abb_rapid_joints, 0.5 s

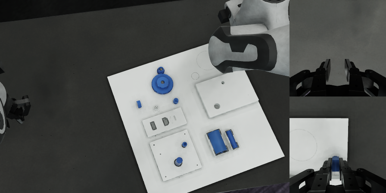R joints -10 26 4 -127 -3 152 -59, 550 -306 40, 1 0 -100, 17 -99 0, 11. L joints 14 -10 -9 -148 -2 139 -48, 430 290 181, 0 0 -100, 18 -98 0, 26. Camera 157 26 1007, 31 -6 -95, -18 -98 0
T_ROB_R: MoveAbsJ [-10.0,25.6,3.6,-126.7,-2.7,152.3,-58.7], vmax, fine, tool0;
T_ROB_R: g_MoveTo 11.4;
T_ROB_L: MoveAbsJ [14.3,-9.8,-9.1,-148.3,-2.3,138.5,-48.2], vmax, fine, tool0;
T_ROB_L: g_MoveTo 25.8;

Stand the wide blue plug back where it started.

T_ROB_R: MoveAbsJ [-10.1,25.3,3.6,-127.1,-2.7,152.3,-58.7], vmax, fine, tool0;
T_ROB_R: g_MoveTo 25.6;
T_ROB_L: g_MoveTo 26.2;
